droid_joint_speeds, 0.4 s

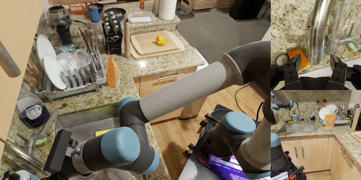R joints -131 -74 103 -171 -98 7, 398 600 245, 62 49 -61, 61 -79 -1, 51. Camera 109 562 754, 42 -53 -74, -78 -63 0

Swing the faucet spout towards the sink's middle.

[-0.11, 0.01, 0.00, -0.01, 0.08, -0.08, 0.50]
